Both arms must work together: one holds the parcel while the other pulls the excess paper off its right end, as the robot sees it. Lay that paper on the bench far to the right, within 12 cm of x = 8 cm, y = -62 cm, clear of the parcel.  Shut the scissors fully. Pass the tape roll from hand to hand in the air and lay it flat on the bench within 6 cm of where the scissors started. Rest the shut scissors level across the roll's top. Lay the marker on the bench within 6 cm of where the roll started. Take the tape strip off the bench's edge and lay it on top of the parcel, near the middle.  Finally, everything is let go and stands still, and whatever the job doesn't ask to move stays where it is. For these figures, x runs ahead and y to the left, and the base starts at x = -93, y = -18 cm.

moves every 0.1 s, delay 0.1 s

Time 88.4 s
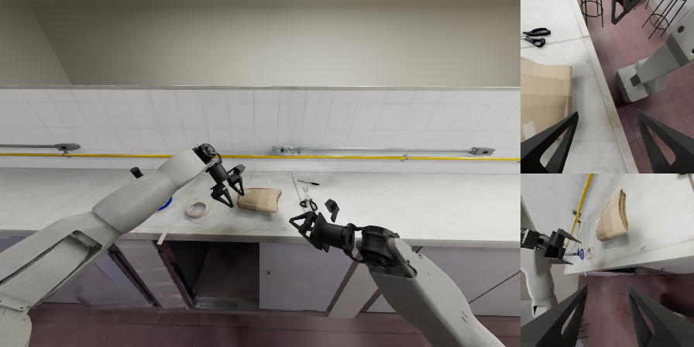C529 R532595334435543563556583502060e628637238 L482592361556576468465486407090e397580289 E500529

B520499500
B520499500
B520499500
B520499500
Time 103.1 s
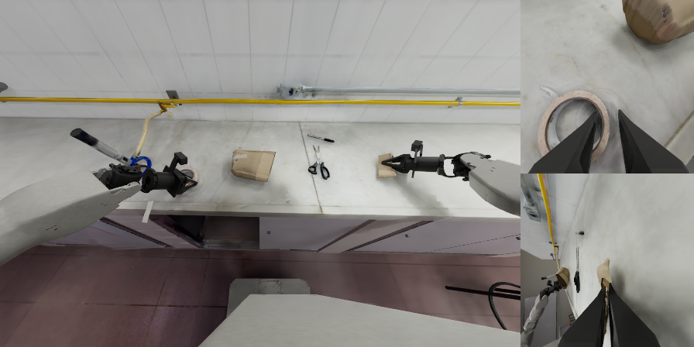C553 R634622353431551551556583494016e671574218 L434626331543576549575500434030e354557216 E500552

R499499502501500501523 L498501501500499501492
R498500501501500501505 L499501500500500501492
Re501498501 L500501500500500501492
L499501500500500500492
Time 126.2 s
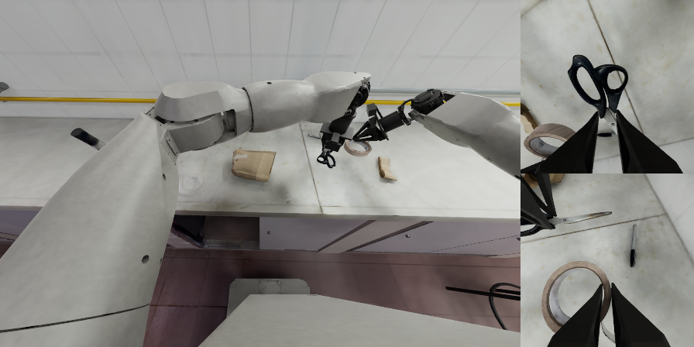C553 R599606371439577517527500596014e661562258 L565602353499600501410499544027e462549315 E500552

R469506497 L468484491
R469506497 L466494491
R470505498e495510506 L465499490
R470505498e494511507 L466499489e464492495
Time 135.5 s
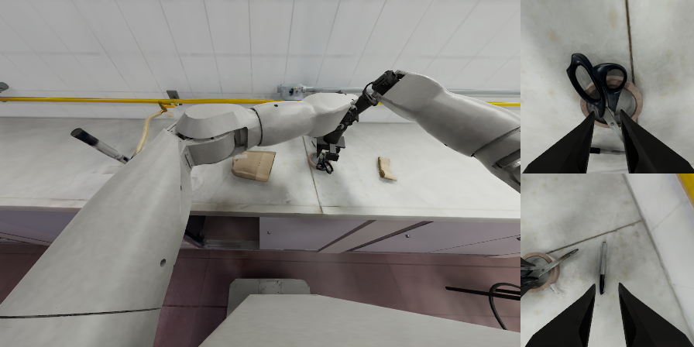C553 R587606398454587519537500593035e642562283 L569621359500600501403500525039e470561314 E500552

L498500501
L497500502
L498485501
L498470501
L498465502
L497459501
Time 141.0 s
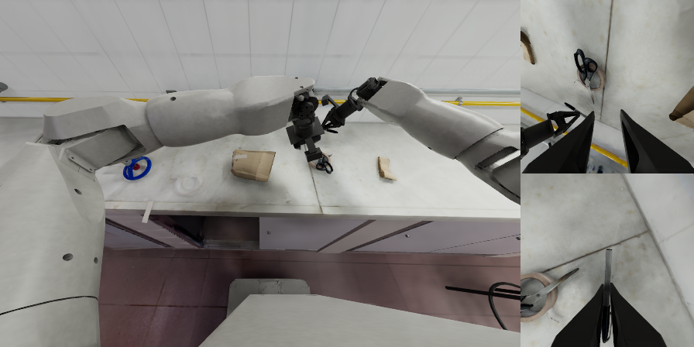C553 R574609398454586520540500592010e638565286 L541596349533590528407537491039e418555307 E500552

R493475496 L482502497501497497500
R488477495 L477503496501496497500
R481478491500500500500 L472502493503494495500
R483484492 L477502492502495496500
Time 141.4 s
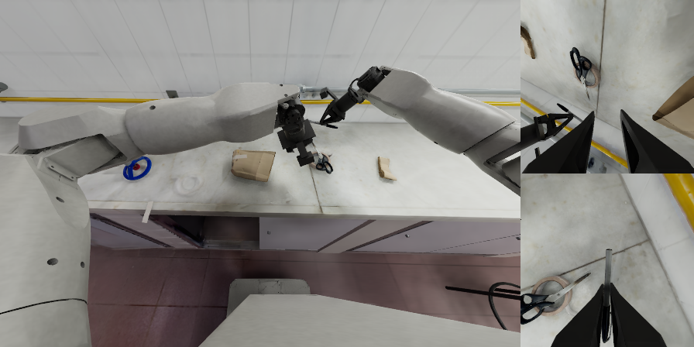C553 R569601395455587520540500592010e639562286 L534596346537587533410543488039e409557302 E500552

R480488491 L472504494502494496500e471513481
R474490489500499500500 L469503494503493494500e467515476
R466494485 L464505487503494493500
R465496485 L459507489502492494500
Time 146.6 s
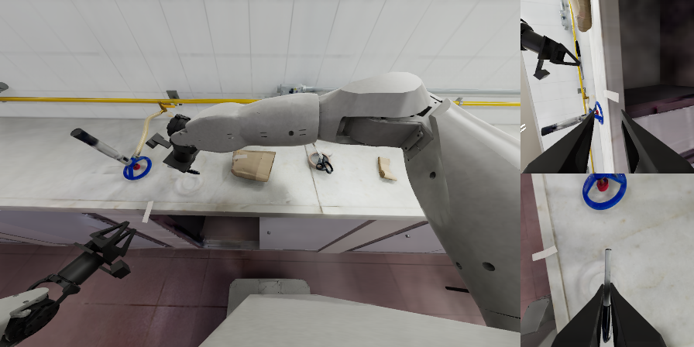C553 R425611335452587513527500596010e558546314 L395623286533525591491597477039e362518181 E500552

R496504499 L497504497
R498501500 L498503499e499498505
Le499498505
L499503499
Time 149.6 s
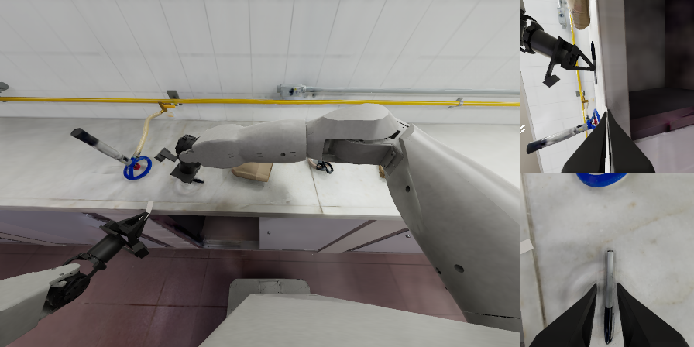C553 R424625335452586514526499596031e556560313 L401627299534524591491597478001e358527189 E500552

L499503499
L500503499
R500485500 L500497499
R500470500 L499491499
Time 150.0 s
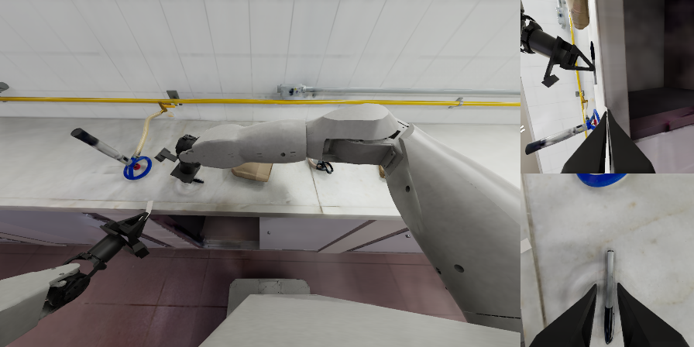C553 R424625335452587512526501596031e556558313 L401627299534524591491597477001e358526189 E500552

R500461502 L500487499
R504451507 L499468499
R512449508 L499452500
R521456511502500501500 L498437502504500500500
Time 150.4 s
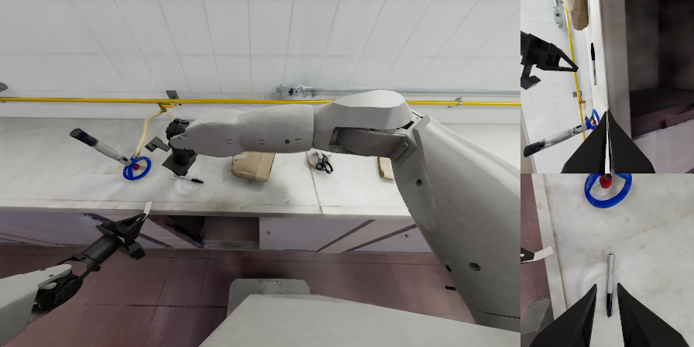C553 R425608334452587511526502597031e559550314 L401621296534530589491595471001e361519184 E500552

R527463514e528463501 L498429505505500501500
R528477513501500501500e528466499 L505441506503500501500
R525483514502500501500 L512453509503499500500
R520485511502499502500 L517460511503500499500
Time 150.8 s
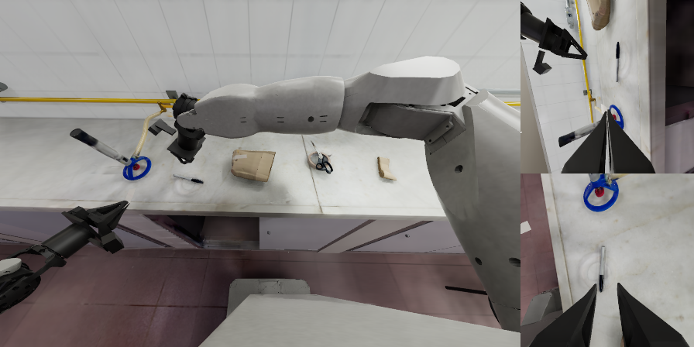C553 R435597339451586512525500597031e568540314 L401600299532529590490596473001e368507176 E500552

R524492510501499502500 L524469514503501499500
R529494512501499502500e530488497 L527475518503501500500
R533496515501499502500e533489496 L530484520
R534493517503500502500 L534489522503501499500e487513519
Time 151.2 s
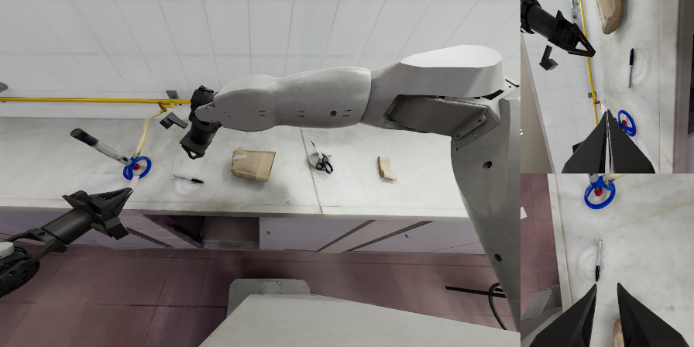C553 R446596341449586510522502597031e579537313 L410592305532530590489595472001e368507176 E500552

R532491516502500503500 L536492522e485517523
R533495513501499502500 L536494521
R533495515501499502500 L536496520501501499500
R533496514 L536495521
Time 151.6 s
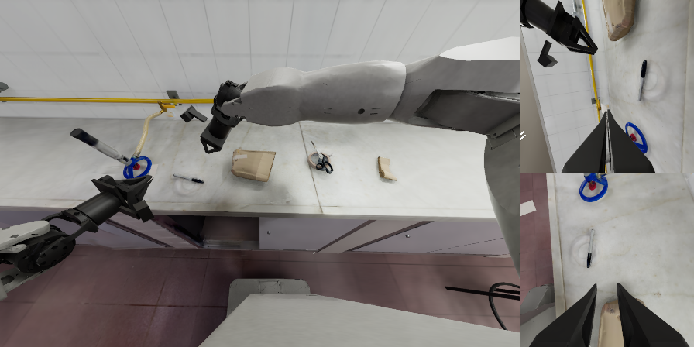C553 R458593345446584510520502598031e591535311 L423591313531531590489595471001e362515185 E500552

R532496514502499502500e531507493 L537492521502502498500
R532495514502499502500e531510493 L536493521502502498500
R533497514501500502500 L535493521502501498500
R534500513501499502500 L536493521502501498500
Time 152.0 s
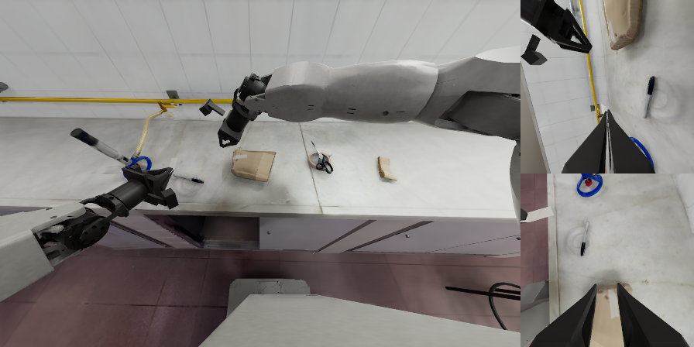C553 R470591350444582510519500598031e602536308 L435590322532532589488595471001e357527196 E500552

R533499512 L537494520502501498500
R533497513501499502500e528511490 L537493521503502498500
R532493514e527514490 L537493521503502498500
R532496514501500502500 L536492521503501498500
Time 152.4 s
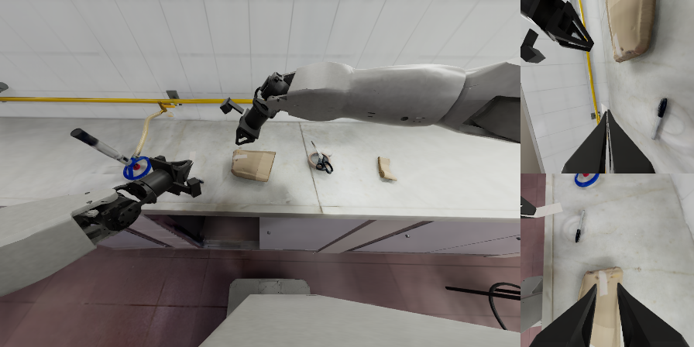C553 R482588354441580510516499599031e612537304 L448590329533533589488594469001e354544209 E500552

R535503512500500501500 L535492523
R533501512500499502500 L537491524502501499500
R532496513e523513488 L538491525e511560544
R532494514502499502500e522517488 L540489526503501498500e515561547
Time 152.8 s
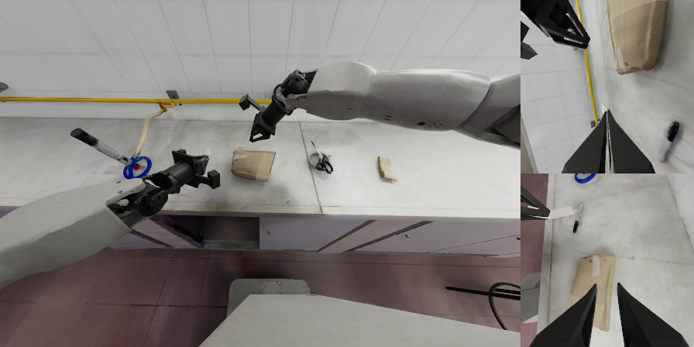C553 R495590358441580508513500599031e621540299 L459592335532535588487593467001e355561222 E500552

R533497514 L541488528503501498500e520561549
R536505513500500501500 L543488529503501498500e525560552
R534501513501499502500 L545487530503500498500e530557555
R533496514e518514488 L547486531503500498500e533552556
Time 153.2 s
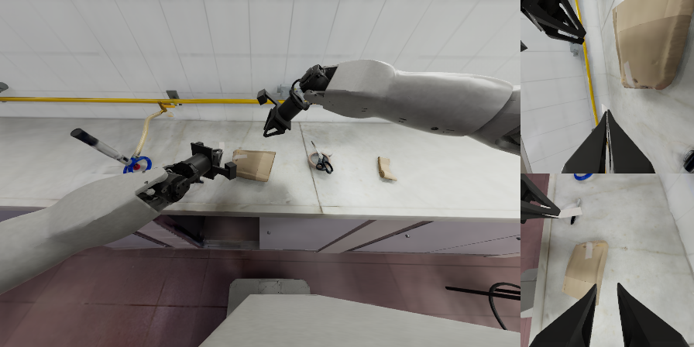C553 R508589362438578506511501599031e629543295 L469591343532536588487593467001e361578235 E500552

R521497510e511517493 L536486523503501498500e526537542
R518501508500500501500 L534485522504501498500e526532539
R520507506 L530486520504500498500
R519502507500499501500 L523488516503500498500
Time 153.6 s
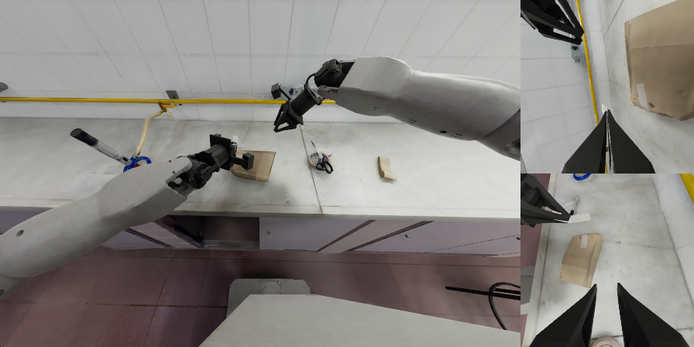C553 R516588364438578505510501600031e633547292 L481590350533536587487593466001e369589248 E500552

R514498508e507511495 L513488510504500498500
R512499506e506513496 L510487509504500498500
R510503504 L509489509503500499500
R511508503 L510488510504500499500
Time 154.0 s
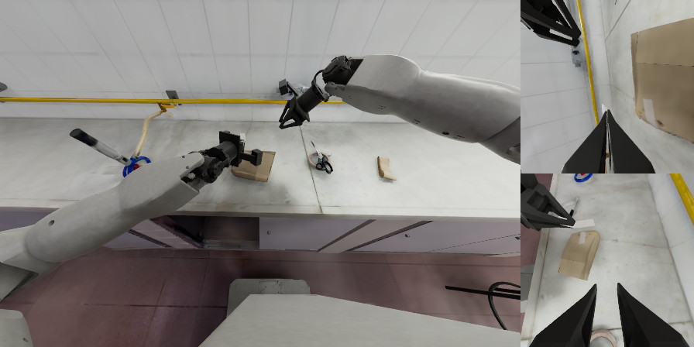C553 R520586367436577506510500600031e635548290 L485590353533536587487593466001e374594254 E500552

R510503504501500500500 L510489508504500499500e511512509
R509500504 L507490507503500499500e511513507
R508500504 L508491507503500498500
R508499504e503507498 L508494506
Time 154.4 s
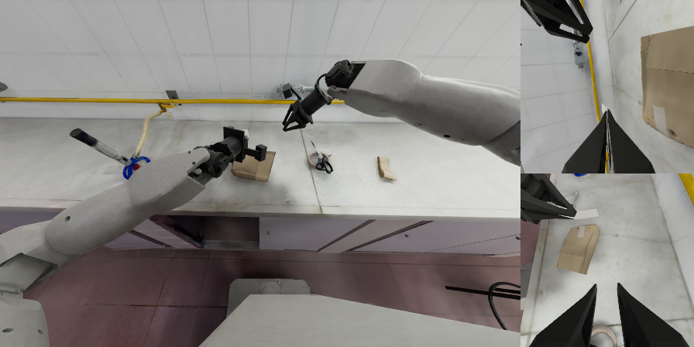C553 R524587367437577506510500600031e636549289 L488588355533535588488594467001e378597258 E500552

R507499504501499501500e503508498 L508494506
R505502502 L505491505503500499500
R504504502 L502489504503500499500
R502503501 L500489503504500499500e502503501
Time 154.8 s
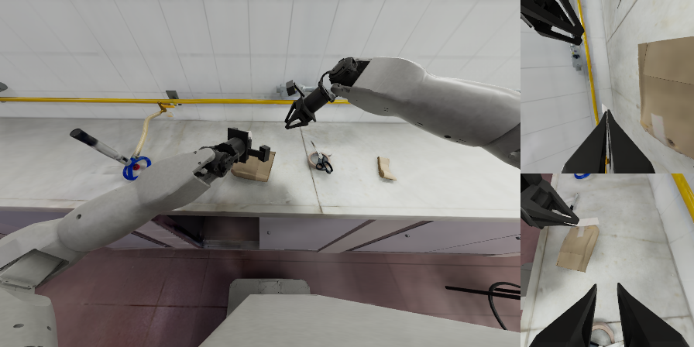C553 R525586368436576506509500600031e637551289 L491590355534537587487593465001e380598259 E500552

L500490503504499499500e502504500
L500491503504499499500
L501493502
L501494501
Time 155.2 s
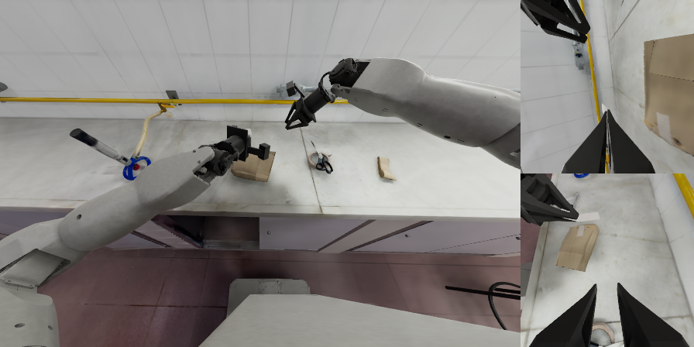C553 R525586368436576506509499600031e637551289 L490588356533535588488594467001e380599259 E500552

L500495501
L500497501
hold
hold
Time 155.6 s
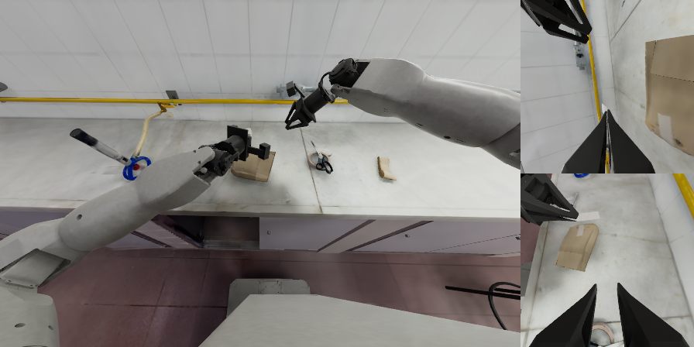C553 R525586369436576506509499600031e637551289 L490588356533534588488594468001e380598259 E500552

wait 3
L499511493494500502500
L498521486487500504500
L498523485484501506500
L498516487486501506500
L497513491486500506500e505499509
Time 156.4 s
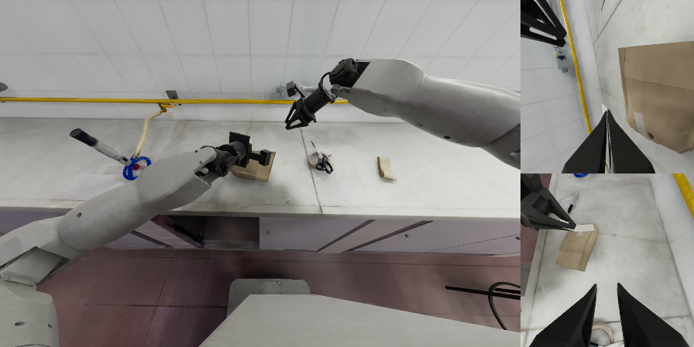C553 R525586369436576506509499600031e637551289 L491597351531553579481585450001e380597261 E500552

L497513492486499506500e508502510
L501512493487500505500
L503516492486501504500
L500512496488500504500
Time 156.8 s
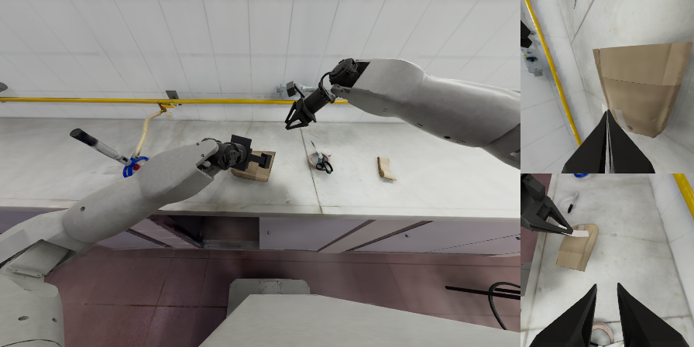C553 R525586369436576506509499600031e637551289 L490604346526571566475571434001e382596265 E500552

L499511498489500504500
L500504500494500502522e507504507
L501501500498500501522e505506502
L502503499499500500514
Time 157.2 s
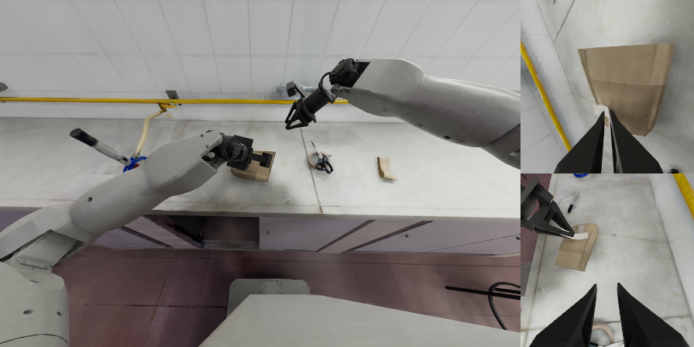C553 R525586369436576506509499600031e637551289 L489604347523576561473565429021e384596268 E500552

L500504497
L499503498
L499502499
L499502499
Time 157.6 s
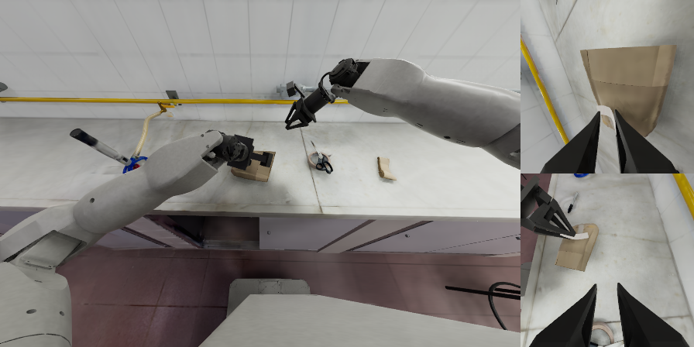C553 R525586369436576506509499600031e637551289 L490605347523577560473564428022e385596268 E500552

L498501490
L496501481
L495497475
L493493475
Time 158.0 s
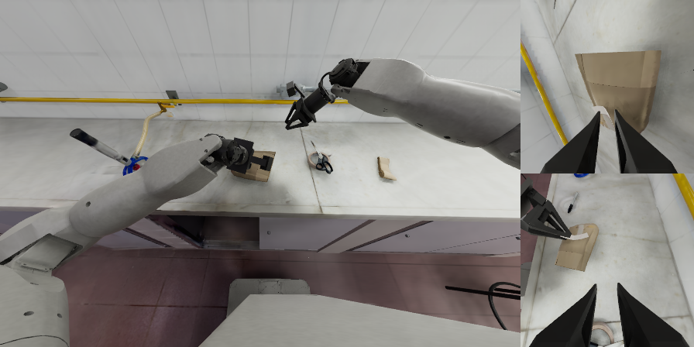C553 R525586369436576506509499600031e637551289 L489605340523577559473563428022e383596266 E500552

L494487480e495502491
L495485485e499505494
L498490488
L500495488
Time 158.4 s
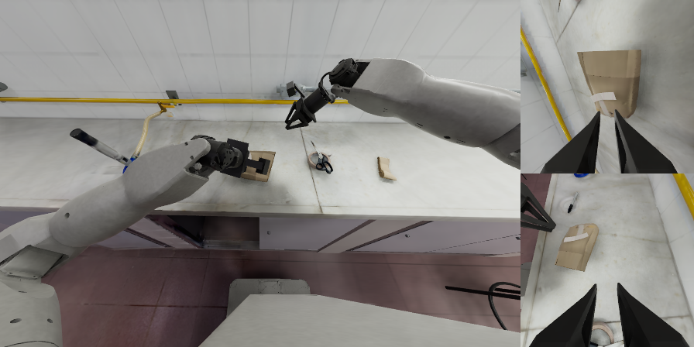C553 R525586369436576506509499600031e637551289 L487599334522577560473564428022e381596263 E500552

L499493491
L498494494
L497494495e501505498
L497493495e502506498
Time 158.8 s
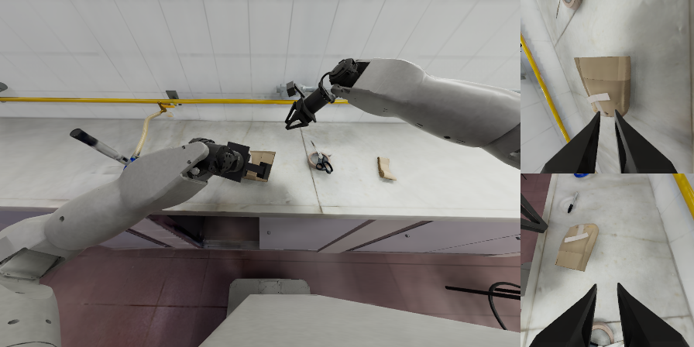C553 R525586369436576506509499600031e637551289 L486598331522578559473563427022e381596263 E500552

L499494495
L502499492
L502498496
hold
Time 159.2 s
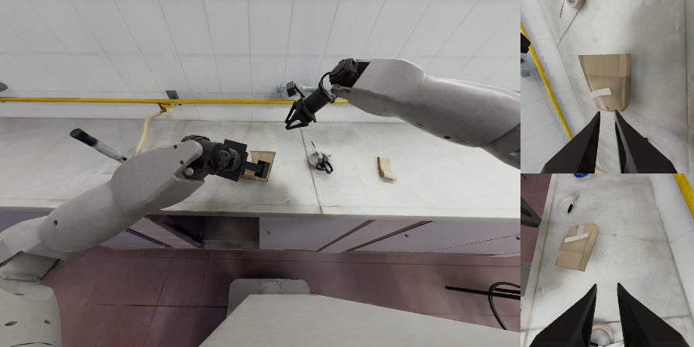C553 R525586369436576506509499600031e637551289 L486596330522577559473564428022e381596262 E500552

hold
hold
hold
hold
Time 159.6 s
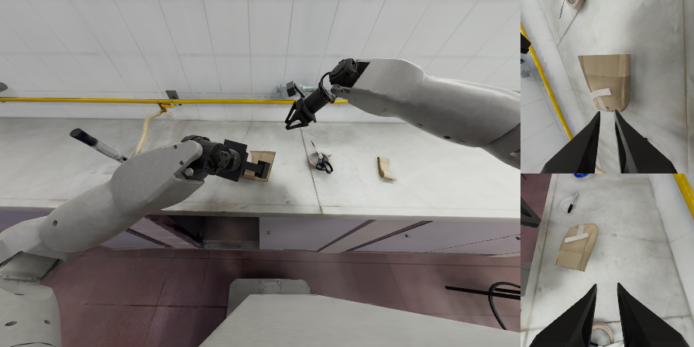C553 R525586369436576506509499600031e637551289 L486596330522577559473563428022e381596262 E500552

hold
hold
hold
hold
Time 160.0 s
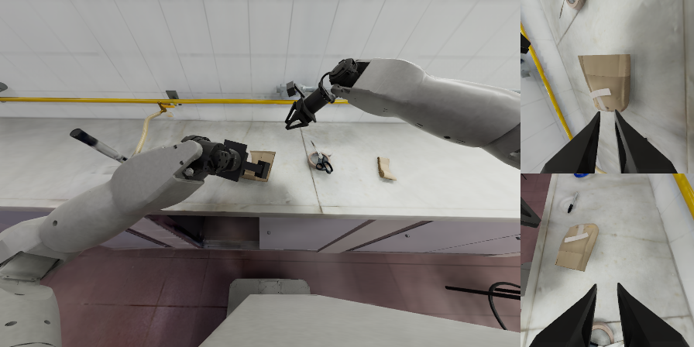C553 R525586369436576506509499600031e637551289 L486596329522577559473563428022e381596262 E500552

hold
hold
hold
hold
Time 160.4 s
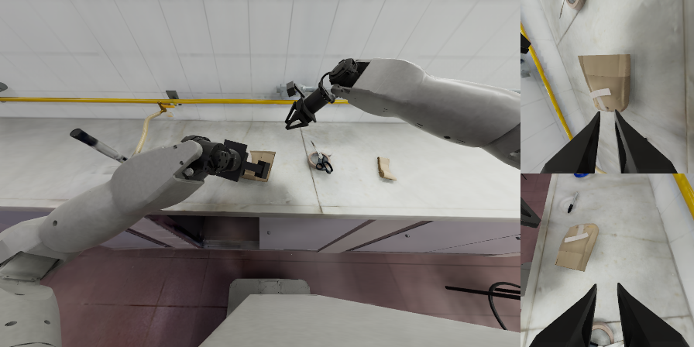C553 R525586369436576506509499600031e637551289 L486596329522577559473563428022e381596262 E500552

done
